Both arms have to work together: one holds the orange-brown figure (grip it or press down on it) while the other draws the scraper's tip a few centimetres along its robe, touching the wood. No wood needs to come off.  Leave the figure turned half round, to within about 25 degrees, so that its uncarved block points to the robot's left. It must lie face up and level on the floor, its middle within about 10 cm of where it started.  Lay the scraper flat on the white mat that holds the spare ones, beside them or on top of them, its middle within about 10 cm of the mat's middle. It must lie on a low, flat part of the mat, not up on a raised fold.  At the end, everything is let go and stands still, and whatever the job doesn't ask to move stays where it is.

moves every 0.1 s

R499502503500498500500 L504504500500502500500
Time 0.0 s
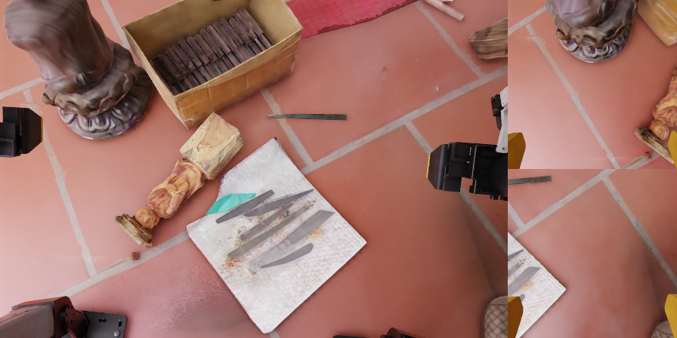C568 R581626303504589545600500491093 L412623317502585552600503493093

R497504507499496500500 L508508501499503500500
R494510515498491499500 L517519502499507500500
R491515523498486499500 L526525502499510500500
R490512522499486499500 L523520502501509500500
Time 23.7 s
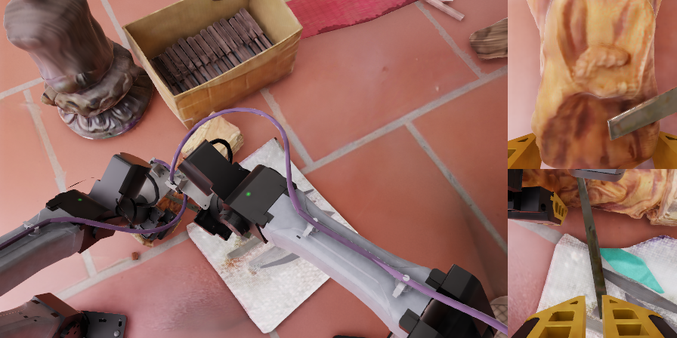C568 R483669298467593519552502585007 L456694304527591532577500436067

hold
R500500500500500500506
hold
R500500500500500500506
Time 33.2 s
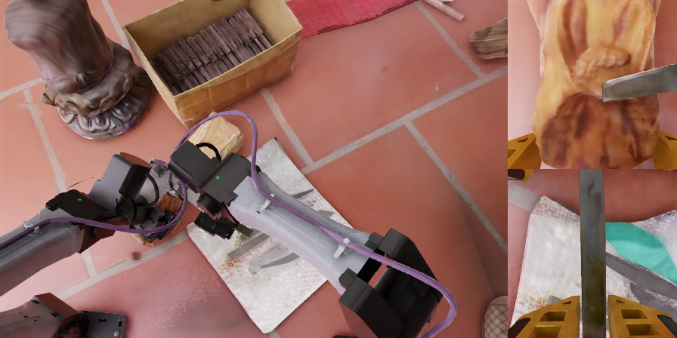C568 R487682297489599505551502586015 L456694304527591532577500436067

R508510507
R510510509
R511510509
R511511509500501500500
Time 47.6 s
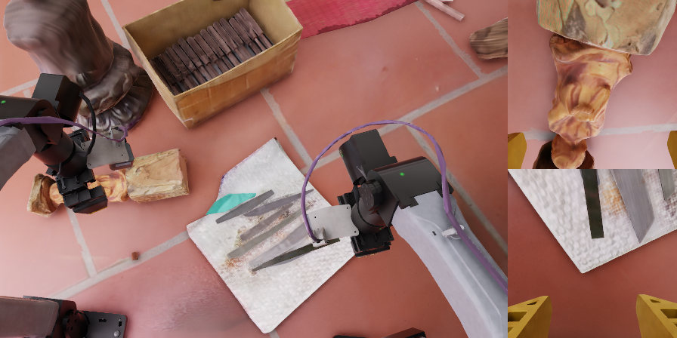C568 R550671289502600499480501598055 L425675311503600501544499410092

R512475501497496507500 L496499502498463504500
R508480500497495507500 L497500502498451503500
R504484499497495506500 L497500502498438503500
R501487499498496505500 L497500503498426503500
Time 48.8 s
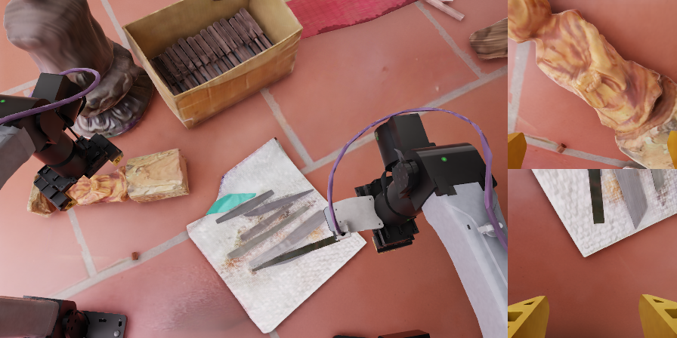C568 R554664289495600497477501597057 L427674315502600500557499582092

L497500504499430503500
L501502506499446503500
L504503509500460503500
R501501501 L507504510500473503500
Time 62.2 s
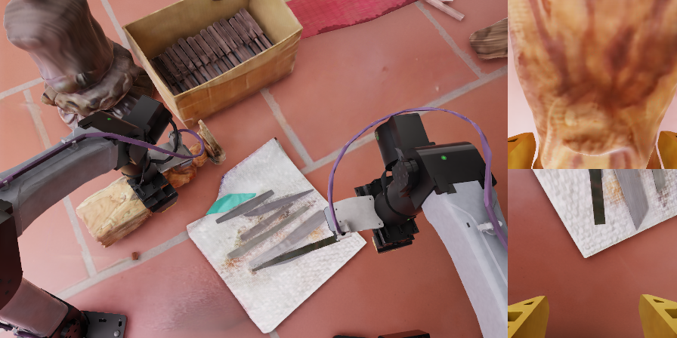C568 R554664289494600497476502597057 L451691314502600503562501421079

L492511496497500503490
L492511496496500503490
L491511496496500503490
L491510495496500503490
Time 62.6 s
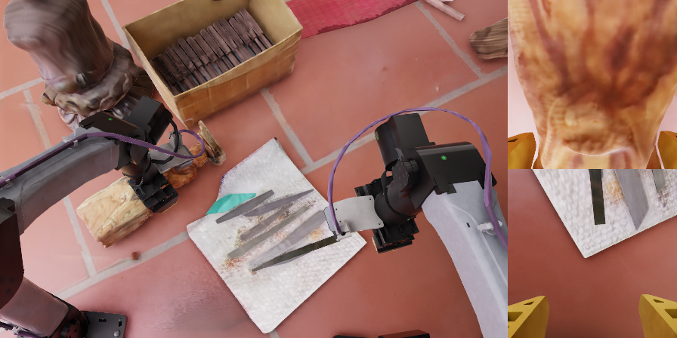C568 R554664289494600497476502597057 L451693314502600502562500421079

L492508496497501502490
L494505497
L496502499
L498501499
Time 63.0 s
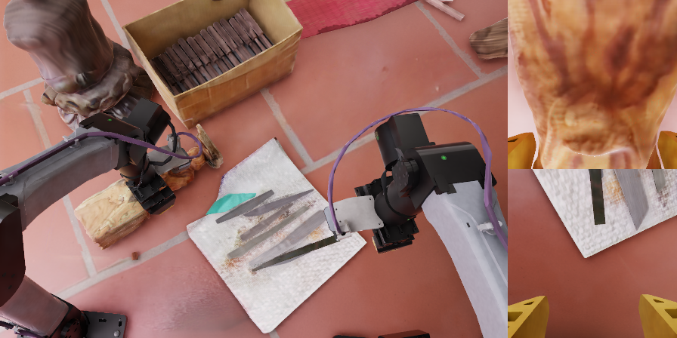C568 R554664289494600497476502597057 L450694314501600500561500421079

hold
hold
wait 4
L499501499500500501515
L499501499499500501515
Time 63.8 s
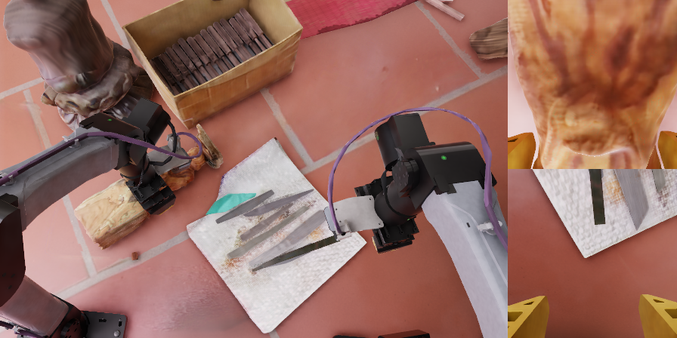C568 R554664289494600497476502597057 L450694314501600500561500421085

L499501499499500501514
hold
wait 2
L500497499
L500493499
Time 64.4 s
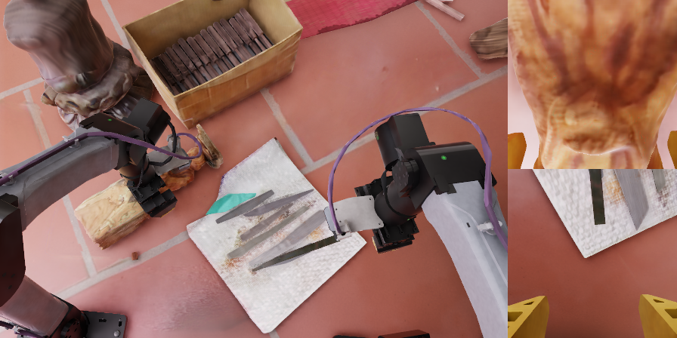C568 R554664289494600497476502597057 L449694313500600500560500420092

L500482499
L501471501
L501459501
L500451498
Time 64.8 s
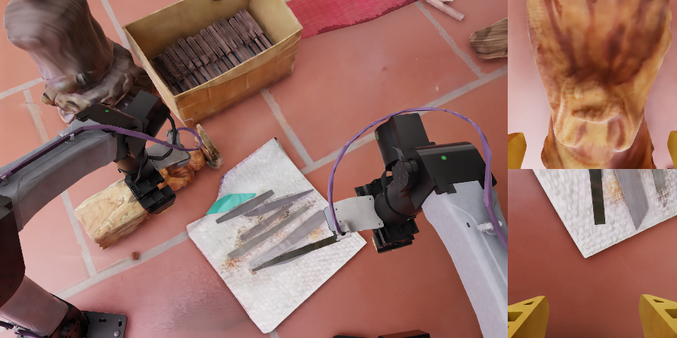C568 R554664289494600497476502597057 L449688314499600498560499420092

L496447488
L492448480
L489455471
L487462468
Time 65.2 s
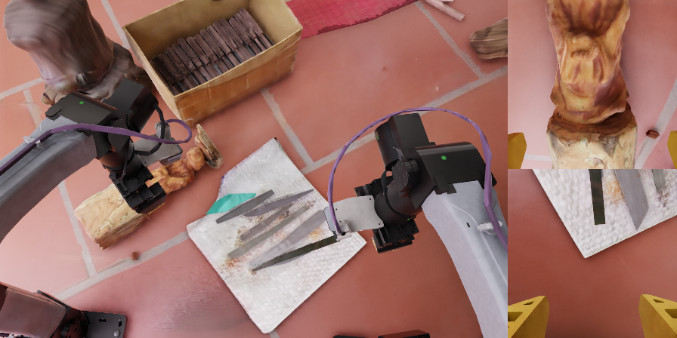C568 R554664289494600497476502597057 L447674310500600500560500420092

L490471474
L492479479
L495488487
L497492492
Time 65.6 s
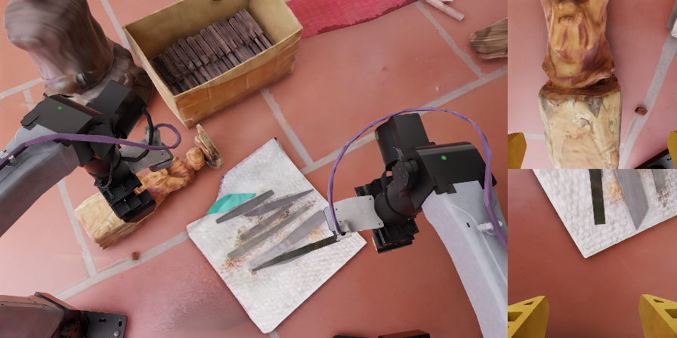C568 R554664289494600497476502597057 L445669305500600499560499420092

L499494495
L499494496
L500494497
L500494497
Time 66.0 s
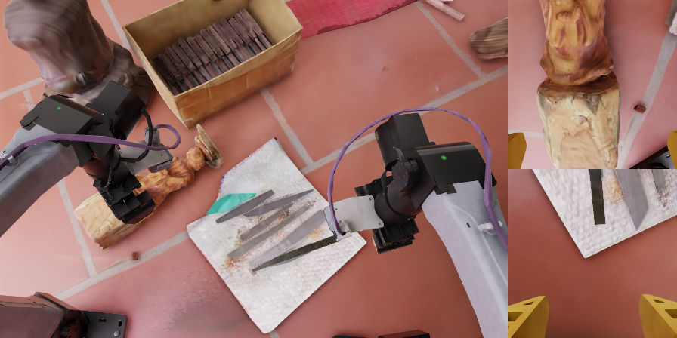C568 R554664289494600497476502597057 L445669304499600498560499420092

L500495498
L500496498
hold
hold
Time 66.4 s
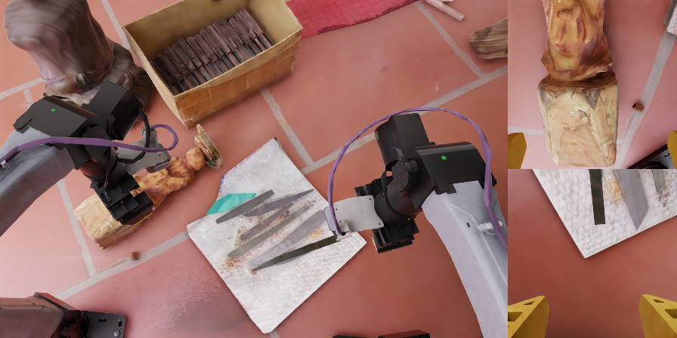C568 R554664289494600497476502597057 L445668304500600499561499421092

hold
hold
hold
hold
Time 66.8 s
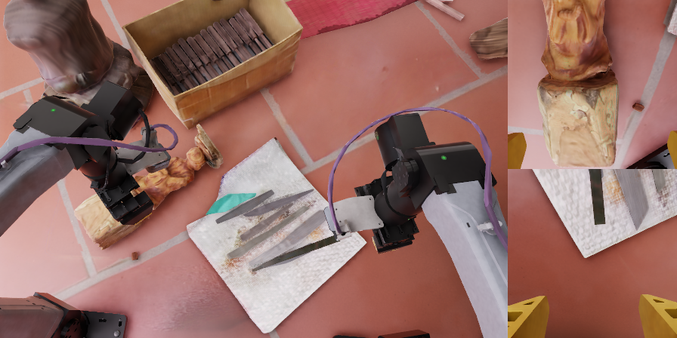C568 R554664289494600497476502597057 L445668303500600499561499421092

hold
hold
hold
hold
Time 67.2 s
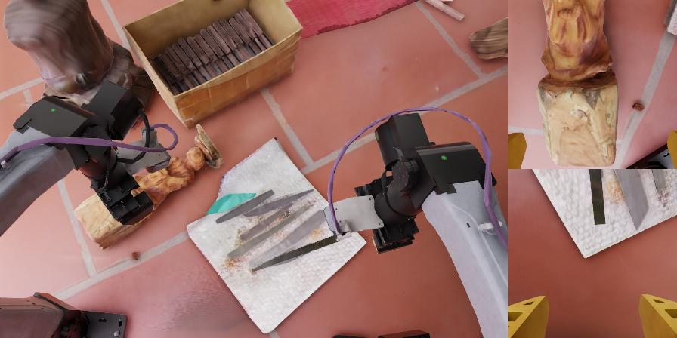C568 R554664289494600497476502597057 L445668303500600499561499421092

hold
hold
hold
hold
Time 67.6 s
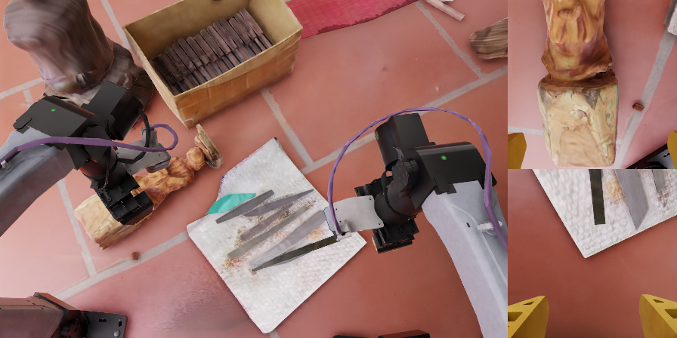C568 R554664289494600497476502597057 L445668303500600499561499421092

done
